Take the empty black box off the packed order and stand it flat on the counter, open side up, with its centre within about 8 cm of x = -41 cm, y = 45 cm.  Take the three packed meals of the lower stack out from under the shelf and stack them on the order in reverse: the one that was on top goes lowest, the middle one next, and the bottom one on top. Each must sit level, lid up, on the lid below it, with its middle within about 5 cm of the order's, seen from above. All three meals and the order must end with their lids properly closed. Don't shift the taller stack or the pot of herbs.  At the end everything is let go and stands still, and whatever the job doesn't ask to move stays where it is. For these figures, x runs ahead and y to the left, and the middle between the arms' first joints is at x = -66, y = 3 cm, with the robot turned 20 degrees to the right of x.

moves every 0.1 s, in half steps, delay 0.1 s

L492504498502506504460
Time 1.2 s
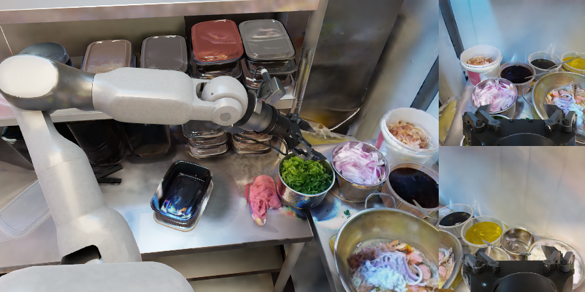C548 R654653251565557550562499422088e537594156 L565652386581558510513499401088e415594372

L484510495503512506460
L473514498506520510460e500464472
L469518498509524512477e505448464
L462520506511526516488
L461524500509528517500
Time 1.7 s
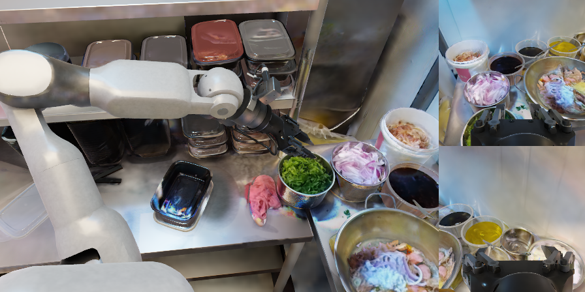C548 R654653251565557550562499422088e537594156 L559656384577564499495505400038e415589368

L460522502510528515500e515462474
L461522500511528516500e523454469
L459526504512528519500
L462526498509528517500
L462524498510528515500
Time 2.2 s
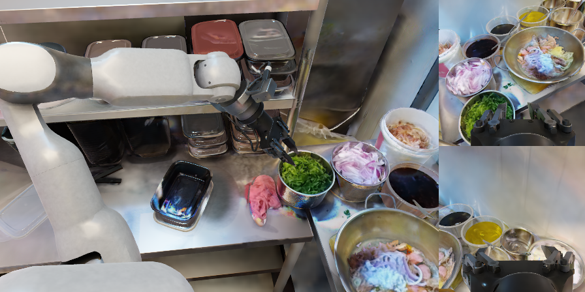C548 R654653251565557550562499422088e537594156 L549661382564576486466511407036e418582364

L462522498510530515500
L462522498509530517500
L463522499511528516500
L464520498511530516500
L461520496510530515500
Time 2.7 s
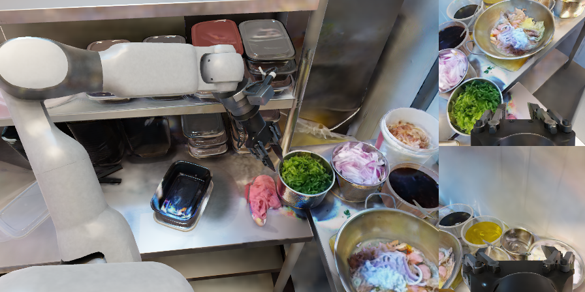C548 R654653251565557550562499422088e537594156 L537668381545586477438512423036e424579363

L463522499510530515500
L463522497510530518500
L463522497510530518500
L463520497510532515500
L463522497510532515500
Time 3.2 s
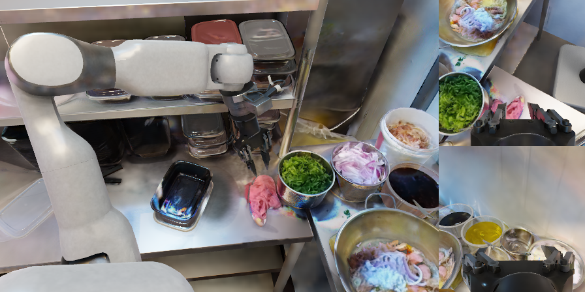C548 R654653251565557550562499422088e537594156 L528673380527593475419508442036e429576362

L463522497510530515500
L463522497510530518500e534480485
L461522496510532518500e536476482
L460524497510532518500
L458524496509530517500
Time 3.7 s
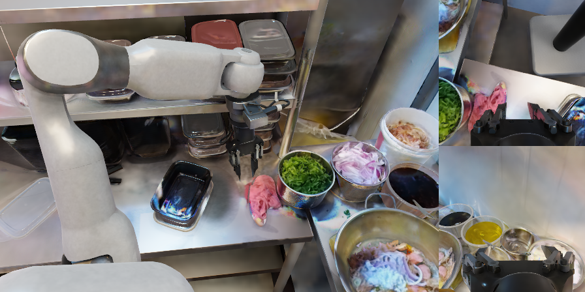C548 R654653251565557550562499422088e537594156 L517679380504598481405498470036e437572360

L459524495509532517500
L461522496509532517500e536476475
L461522496509532517500e539472469
L455524501512530519500
L455526497510530518500
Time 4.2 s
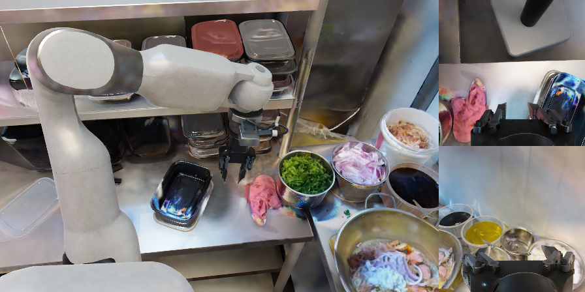C548 R654653251565557550562499422088e537594156 L508684381488599490401487495036e443569356

L459524495509532517500
L461522496509532517500e529484478
L465520496507528516500e528484477
L472514497505518512500
L477514496504514509500
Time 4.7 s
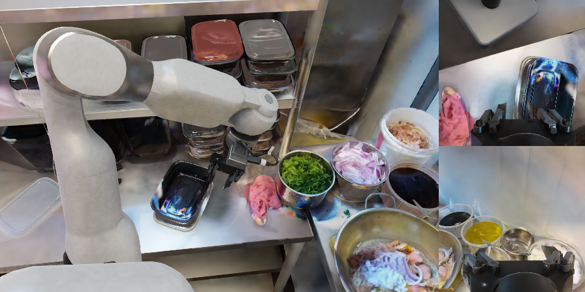C548 R654653251565557550562499422088e537594156 L498689381473596503405473518036e448566352

L480512498505516507500
L483510497503514506500
L486508496503512506500
L490506497501508505500
L490508497501508505500
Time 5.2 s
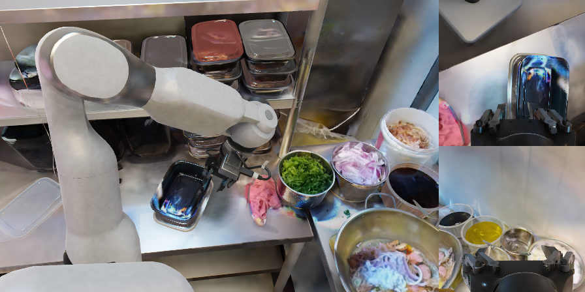C548 R654653251565557550562499422088e537594156 L494691381468594510410467527036e450565351

L488508500501510505500
L486508496501510505500
L492504498502506504500
L497502498
hold
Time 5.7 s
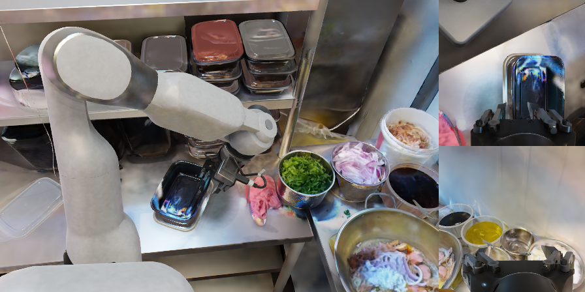C548 R654653251565557550562499422088e537594156 L492692381465593514413463532036e451566351

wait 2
L497516505
L491532511
L483550513
L479558516
L477556512
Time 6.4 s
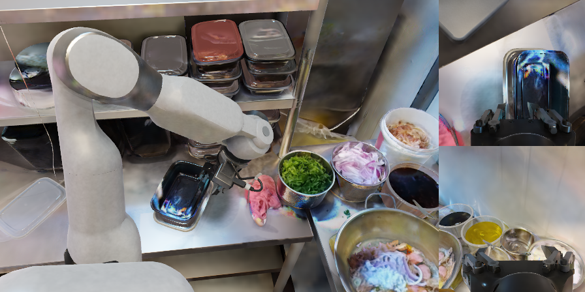C548 R654653251565557550562499422088e537594156 L490699384466593515413463532036e452568355

L477550507e501524533
L486532501
L489524498
L491522504
L491516499497500501464
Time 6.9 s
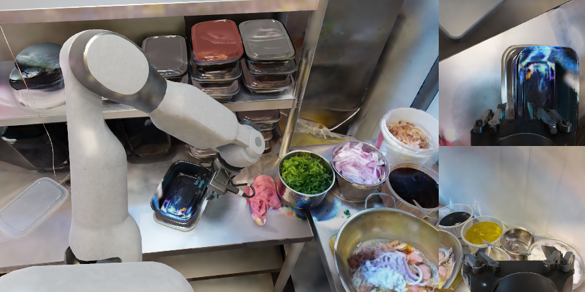C548 R654653251565557550562499422088e537594156 L487709386466593515413463532036e454572361

L494506499497500501464
L498502499498500499476
L498502499500500500494
L498502499500500500494
L498500499498500499494
L498492499
L498484499
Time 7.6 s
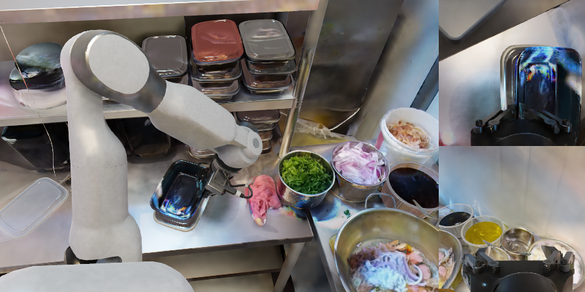C548 R654653251565557550562499422088e537594156 L486710386466593514413463533007e453573362

L500478500
L499476502
L501476503
L501476503
L501484503
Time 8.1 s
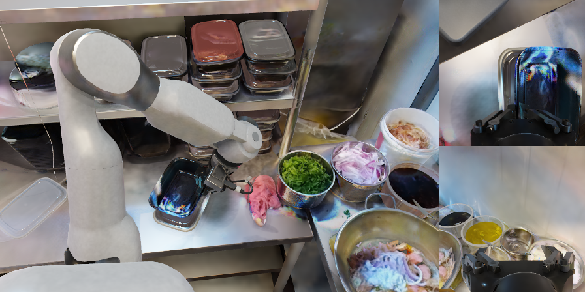C548 R654653251565557550562499422088e537594156 L486705385466593513413464533007e450571359

L500492504
L499498502
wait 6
L477498500502494501494
L453496498502488501494
L433498496501486503494
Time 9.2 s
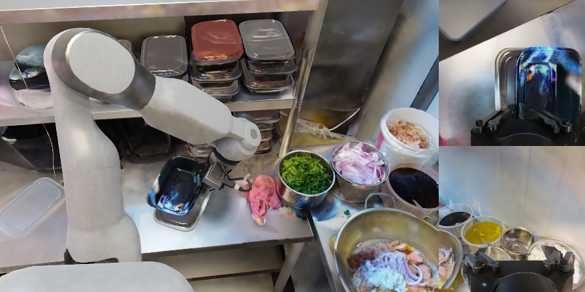C548 R654653251565557550562499422088e537594156 L483703386465593513412463531007e448570358

L427502494501484503494
L430502494501484503494
L430508494501484503494
L429512495500482500494
L426514492499482502494
